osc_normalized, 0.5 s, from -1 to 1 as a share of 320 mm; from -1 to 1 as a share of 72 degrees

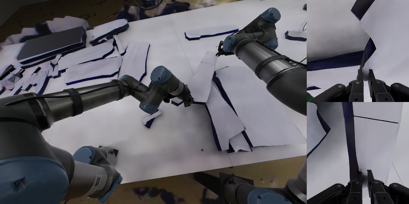R 838 -271 179, 22 39 -89, 20 88 44, 10. L 414 -99 190, 17 -54 -82, 98 21 7, 9. Camera 75 -3 763, 45 19 -88, 21 -97 -10

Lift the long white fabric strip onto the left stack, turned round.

[-0.152, 0.054, 0.001, 0.002, -0.001, 0.240, 1.00, -0.236, -0.367, -0.003, 0.000, -0.001, 0.239, 1.00]
